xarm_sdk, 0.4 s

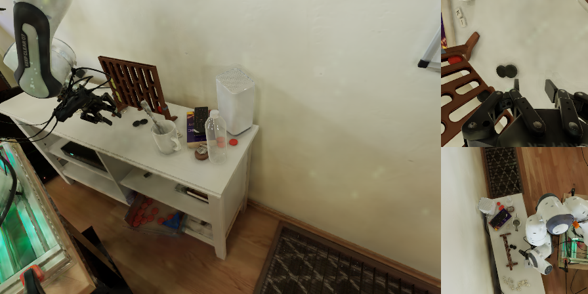R 384 228 53, 48 -19 -86, -74 44 -51, 49. Camera 182 -577 570, 50 52 -70, 69 -72 -4
arm.set_servo_cartesian([384.0, 228.2, 52.6, -149.2, 3.8, -118.1])
arm.set_gripper_position(468)

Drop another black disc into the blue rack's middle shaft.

arm.set_servo_cartesian([406.3, 213.7, 65.3, -146.4, 18.0, -134.3])
arm.set_gripper_position(472)
